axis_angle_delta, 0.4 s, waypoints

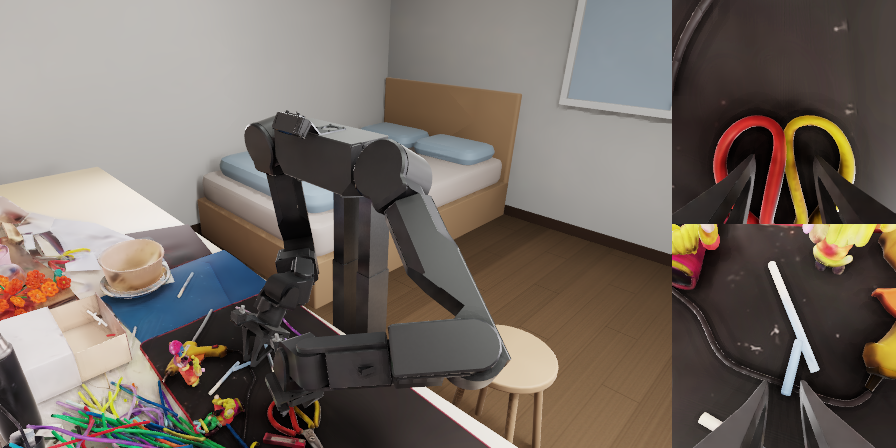R 258 25 16, 59 4 -81, 7 -100 0, 24. L 271 199 13, -6 -24 -97, -97 24 0, 45. Camera 684 778 730, -61 -67 -41, -74 67 0

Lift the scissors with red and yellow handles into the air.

right position: 0.4 -0.3 -0.3; rotation: -1.00 -0.08 -0.04 0.6; gripper: 0.0
left position: 0.0 0.0 0.0; rotation: -0.09 0.00 -1.00 0.5; gripper: 0.0
